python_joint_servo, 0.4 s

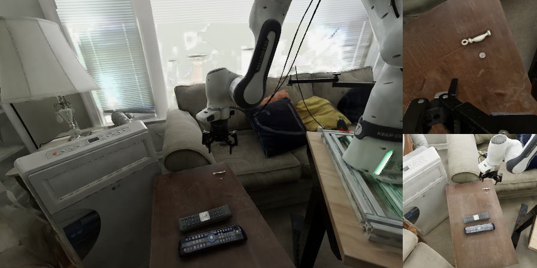R joints -32 32 26 -134 -39 159 -71, 487 3 144, 0 1 -100, -98 -18 0, 84. Camera 289 581 529, 40 -81 -42, -91 -40 -8
arm.servo_j([-0.555, 0.561, 0.454, -2.342, -0.687, 2.784, -1.242])
arm.gripper.move(0.084)

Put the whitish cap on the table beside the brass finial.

finish()
